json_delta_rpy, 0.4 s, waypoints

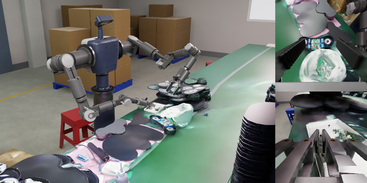R 314 262 17, 30 86 -42, 94 -33 0, 7. L 555 76 233, -30 -56 -77, -88 47 1, 73. Camera 1333 -1481 873, -53 78 -34, 83 56 0

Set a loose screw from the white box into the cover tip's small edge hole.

{"right": {"position": {"x": -0.1, "y": 0.0, "z": 0.1}, "grip": 0.26}, "left": {"position": {"x": -0.1, "y": 0.0, "z": -0.3}, "grip": 1.00}}
